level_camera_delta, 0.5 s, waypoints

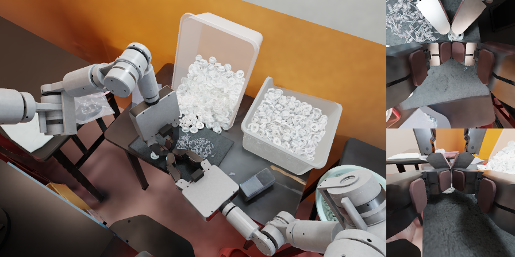R -78 892 448, -64 19 75, 76 3 65, 12. L -96 898 468, 10 99 -8, -76 2 -65, 13. Camera 932, 0 85 53, 100 0 0

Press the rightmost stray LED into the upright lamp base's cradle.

R500502499499500500499 L499508500500500500499
